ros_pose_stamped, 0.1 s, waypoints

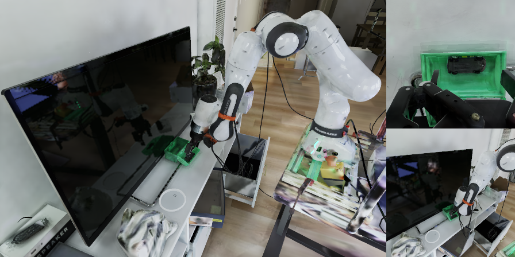R 530 254 568, 26 2 -97, -10 100 -1, 87. Camera 12 960 1301, 49 -67 -56, -81 -58 0
pose: {position: {x: 0.5297, y: 0.2541, z: 0.5682}, orientation: {x: -0.050, y: 0.990, z: 0.003, w: 0.130}}
gripper: {position: 0.0866}

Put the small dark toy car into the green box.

pose: {position: {x: 0.5343, y: 0.2537, z: 0.5547}, orientation: {x: -0.055, y: 0.989, z: 0.005, w: 0.134}}
gripper: {position: 0.0862}
